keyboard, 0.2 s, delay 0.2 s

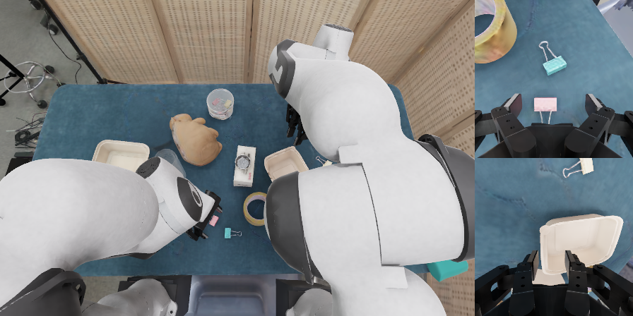R 184 731 364, -15 91 -39, 40 -31 -86, 34. L -77 826 108, 37 90 -24, -47 -4 -88, 81. Camera 856, 0 93 37, 100 0 0

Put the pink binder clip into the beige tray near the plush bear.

R> r1 L> w1
